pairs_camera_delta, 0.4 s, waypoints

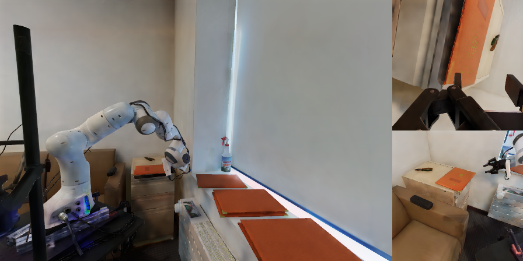R -241 303 1371, -52 31 80, -26 -94 20, 55. Camera 546, 3 -99 -11

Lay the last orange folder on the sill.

position x=+13 y=+85 z=+82 rotation rx=+19.0 ry=+6.9 rz=+16.7 grip=+1
